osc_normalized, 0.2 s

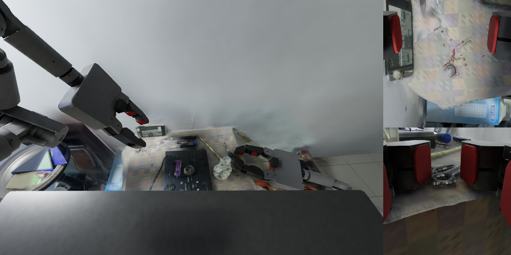R 432 -235 21, 34 94 -5, 94 -34 0, 30. L 476 212 161, 8 -31 -95, -100 -3 -8, 106. Base. Head 0 52. Camera 139 -1 638, 61 -1 -79, -1 -100 1

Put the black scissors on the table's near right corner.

[0.009, 0.009, 0.000, -0.009, -0.001, 0.001, 0.56, 0.000, 0.000, 0.000, 0.000, 0.000, 0.000, -1.00, 0.000, 0.000, 0.000, 0.000, 0.000]
